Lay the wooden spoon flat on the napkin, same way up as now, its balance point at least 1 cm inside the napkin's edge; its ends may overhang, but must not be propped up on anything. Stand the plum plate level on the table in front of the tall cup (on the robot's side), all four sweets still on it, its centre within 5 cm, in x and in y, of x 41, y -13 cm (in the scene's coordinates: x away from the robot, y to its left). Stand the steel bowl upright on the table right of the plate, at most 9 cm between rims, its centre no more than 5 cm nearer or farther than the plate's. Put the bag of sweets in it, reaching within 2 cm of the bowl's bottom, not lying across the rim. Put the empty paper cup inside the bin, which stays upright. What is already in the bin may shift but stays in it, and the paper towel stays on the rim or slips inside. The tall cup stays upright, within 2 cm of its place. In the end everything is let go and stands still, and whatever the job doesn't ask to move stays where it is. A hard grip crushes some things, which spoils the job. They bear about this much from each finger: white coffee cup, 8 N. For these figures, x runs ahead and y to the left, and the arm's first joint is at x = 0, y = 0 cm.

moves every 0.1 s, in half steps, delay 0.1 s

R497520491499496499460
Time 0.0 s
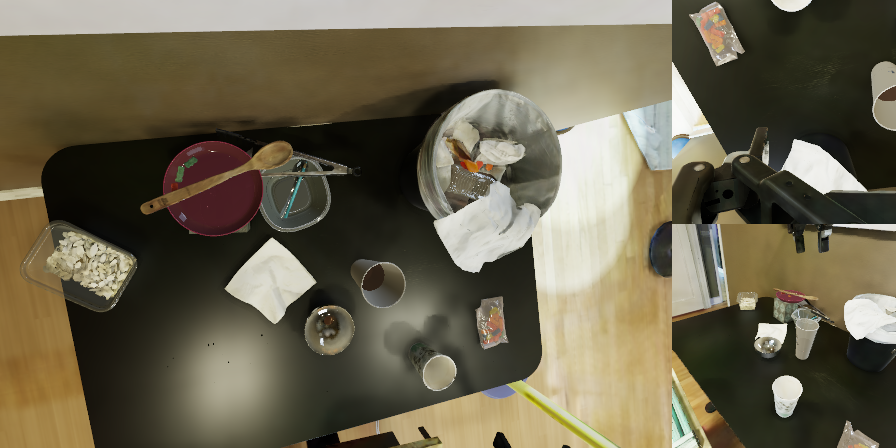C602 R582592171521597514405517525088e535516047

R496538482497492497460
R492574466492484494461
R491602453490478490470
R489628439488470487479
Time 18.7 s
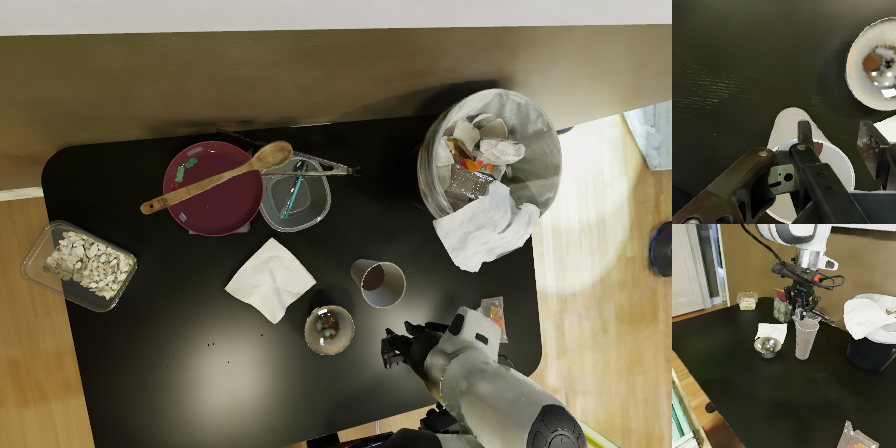C602 R558650187497600494402495480037e541521093

R467612454508530517500
R481612483510522510500
R494602514510516504500
R502594534510512502500
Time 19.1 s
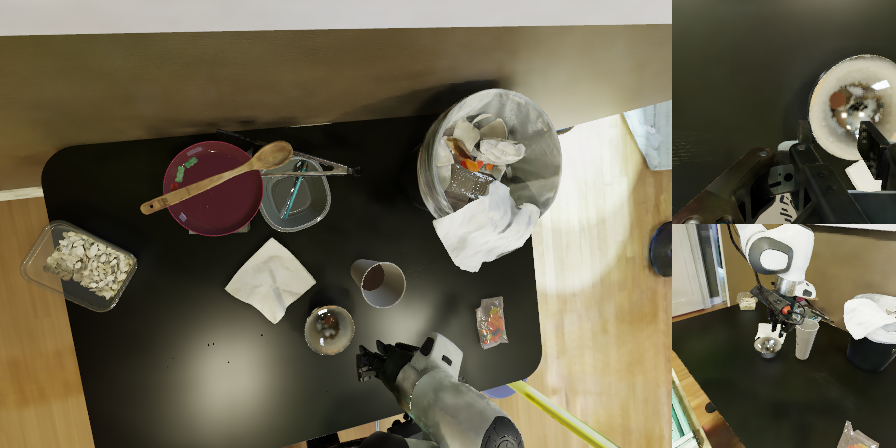C602 R550667173487599494401487492037e542521094

R510564543510510502500
R516538546510508502500
R520516547510508502500
R521502549510508502500
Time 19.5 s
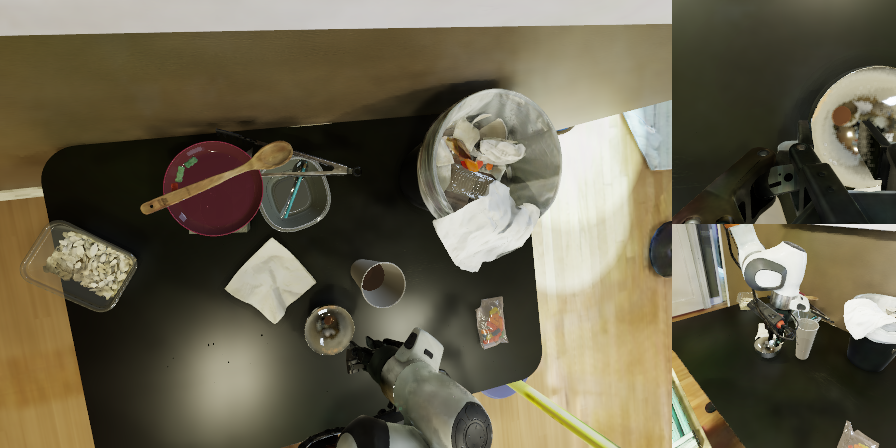C602 R548677172487599493401486492037e543525100

R521498551510510502500
R520498550510510502500
R517502541508508500500
R512506527506504500500
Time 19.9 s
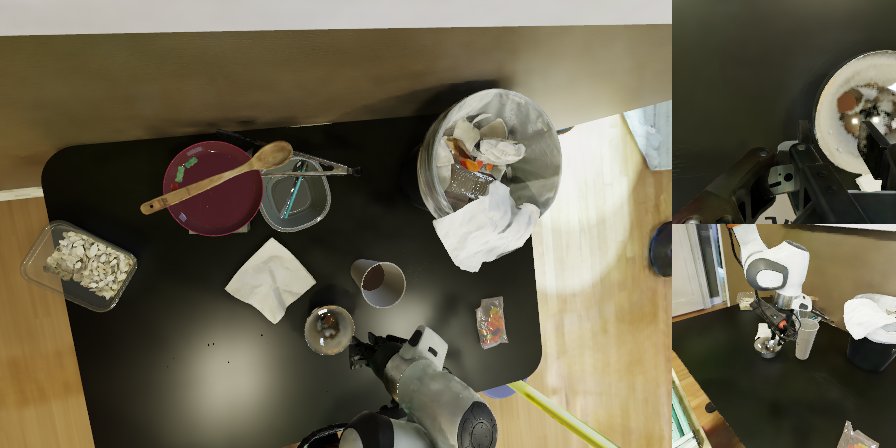C602 R550676176486599497401486495037e544525101

R505510514
R500508506
hold
hold
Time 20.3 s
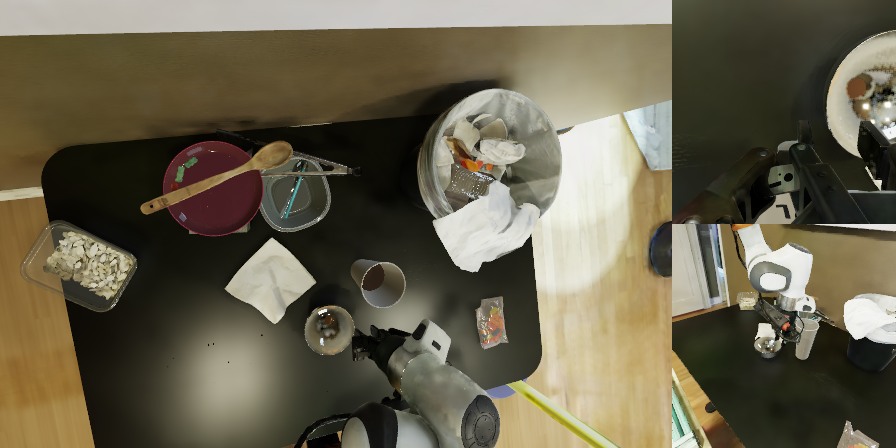C602 R551677178486599499401486496037e544526103

R500496497
R500494497
R500494497
R500494497
R500494497
R500494497
R500494497
R499496496
R500496494
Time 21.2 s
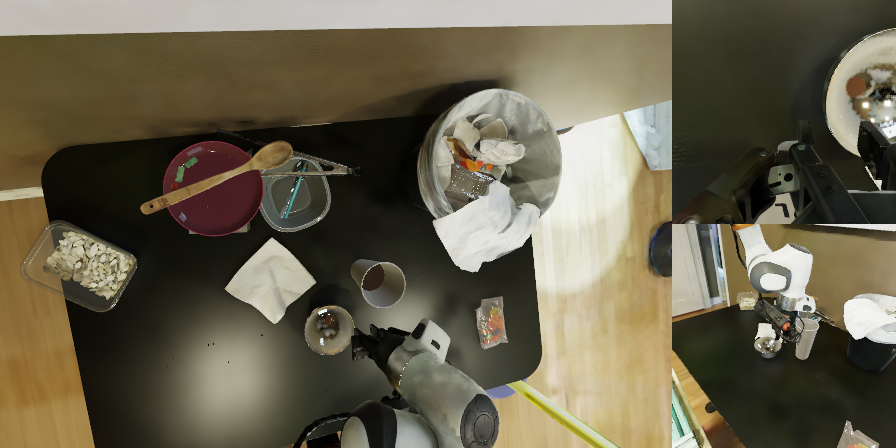C602 R551677179486599499401486496037e544526103

R499498493
R499500493
R499500493
R500500494
hold
